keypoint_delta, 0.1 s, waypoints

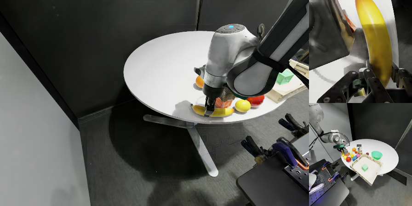R 190 507 426, 0 100 0, -29 0 -96, 34. Camera 529, -6 71 70, 100 8 0

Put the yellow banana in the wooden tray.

R501492499491501468510501532
